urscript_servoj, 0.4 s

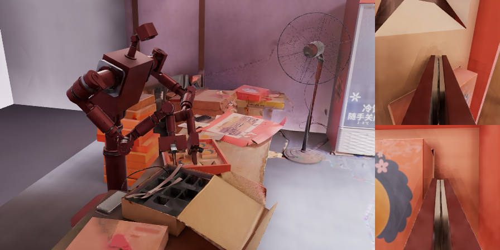R joints 151 -102 -116 -87 -20 122 78, 371 -202 55, 23 -34 -91, -87 -49 -4, 0. L joints 3 103 11 -60 -49 33 -122, 461 -142 48, 32 -62 -72, 37 -62 69, 0. Camera 977 -1679 846, -32 88 -34, 94 34 0
servoj([2.6334, -1.7830, -2.0250, -1.5200, -0.3493, 2.1237, 1.3583]) # right
rq_move(255) # right
servoj([0.0538, 1.8020, 0.1873, -1.0507, -0.8533, 0.5732, -2.1237]) # left
rq_move(255) # left

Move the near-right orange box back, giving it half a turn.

servoj([2.6373, -1.7843, -2.0217, -1.5145, -0.3441, 2.1173, 1.3572]) # right
servoj([0.0563, 1.8042, 0.1873, -1.0530, -0.8495, 0.5752, -2.1289]) # left
